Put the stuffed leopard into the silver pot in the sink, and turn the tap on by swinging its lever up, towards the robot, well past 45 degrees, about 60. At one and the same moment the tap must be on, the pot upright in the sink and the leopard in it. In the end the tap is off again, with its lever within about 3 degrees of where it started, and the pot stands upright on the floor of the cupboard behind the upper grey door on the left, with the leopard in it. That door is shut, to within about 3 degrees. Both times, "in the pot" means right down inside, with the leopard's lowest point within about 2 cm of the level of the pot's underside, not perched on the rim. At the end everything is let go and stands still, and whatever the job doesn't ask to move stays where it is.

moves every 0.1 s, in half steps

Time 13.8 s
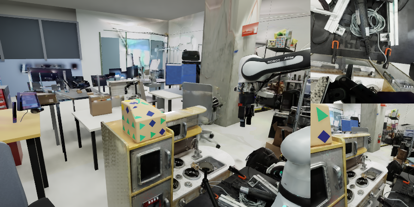C516 R613594457499598481429485431088e668516364

R496520520499498511500
R490542541501494523500
R486562557500492534500
R482572564498492540500
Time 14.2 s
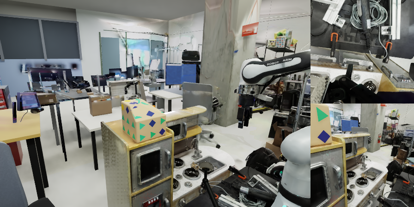C516 R613598462492598482432482429088e668515366

R482566558497492539500
R476564560498492534500
R471562563499492532500
R469564568501492531500
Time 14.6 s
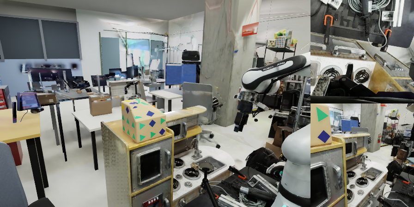C516 R610609472474595482439469427088e668511376

R476548551501492523500
R477550553500494521500
R472548559501494518500
R465552571502494520500
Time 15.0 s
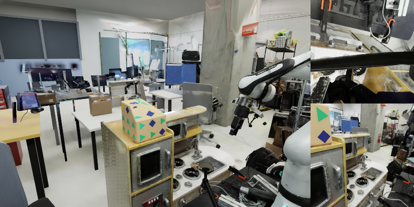C516 R606617479465592482445464425088e665507387

R474538558502496514500
R474542565502496512500
R470544572504496511500
R464550580506494513500
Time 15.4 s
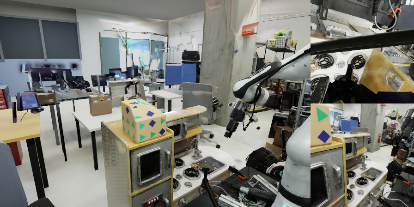C516 R603622485459590483448462424088e661505397

R474540566504496507500
R475546568503496503500
R472550573505496503500
R466556581507496504500
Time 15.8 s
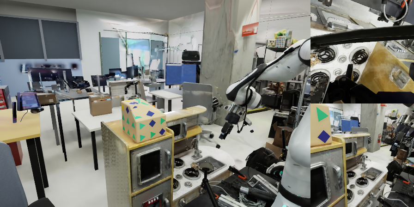C516 R597630494455588484451461422088e651504409

R476546566507496502500
R479552567508498500500
R478556572510498497500
R474564577510498499500
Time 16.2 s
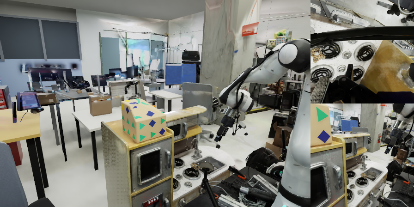C516 R594637502455588487451463421088e640505418

R480550565508498498500
R480558565509498495500
R477564570512498492500
R470572574514500491500
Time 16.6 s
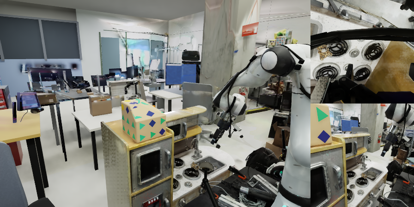C516 R591645509457590490450468419088e629509426

R476558560512498492500
R476564560512500490500
R478568563514500490500
R476574570517500488500
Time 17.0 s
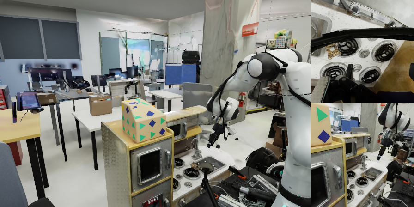C516 R588654516462592496449475418088e619514433

R482560558514500491500
R482566558514500490500
R483570562515502487500
R482576570517502486500
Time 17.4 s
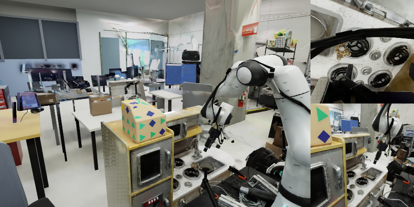C516 R586663521467594501447482417088e611519437

R484562557514502490500
R484566557514502490500
R485564559514502491500
R485560559514502491500
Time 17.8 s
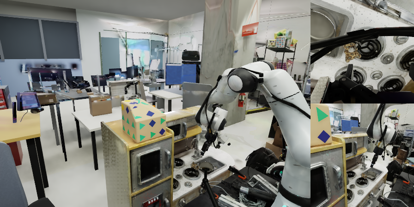C516 R584673528474596507445492417088e603527442

R486556557514500491500
R487544548511500495500
R488536543510500497500
R489530539510502497500
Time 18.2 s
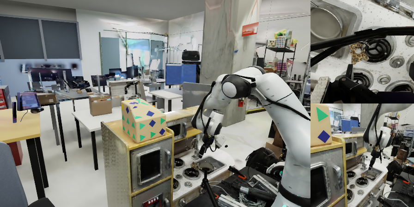C516 R582679531479597511445497417088e598533445

R492524536508502500500
R492522534508502500500
R493520531508500500500
R492518530508500500500
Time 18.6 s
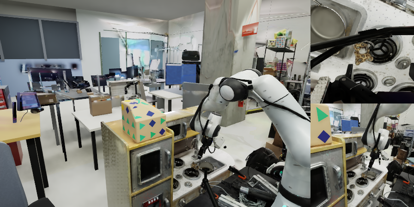C516 R582683534481597514444501417088e596537447

R492518530506500500500
R491516526
R492512523
R494506521
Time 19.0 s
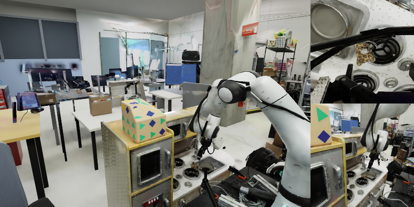C516 R581685535482597515445502417088e595539448

R495502518
R495500518
R496500516
R499502511
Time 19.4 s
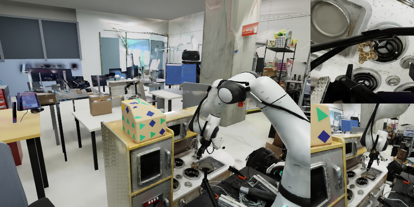C516 R581685537481597516444503417088e595539449

R499502504
hold
hold
hold
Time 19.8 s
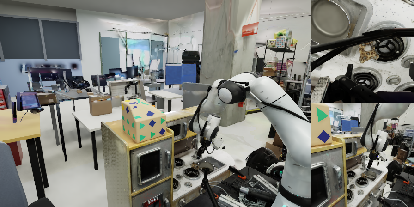C516 R581685538481597516444503417088e596540449

hold
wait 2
R495522510501500498495
R487546521501502498495
R478570532499502498490
